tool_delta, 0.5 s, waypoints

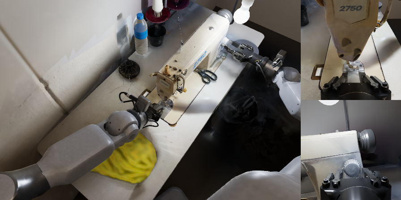R 357 730 727, -75 0 67, 66 10 74, 43. L 43 810 434, 45 67 60, 80 1 -60, 26. Camera 852, 0 87 50, 100 0 0

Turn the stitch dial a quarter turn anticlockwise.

R498502500500500457490 L500500500500500500501
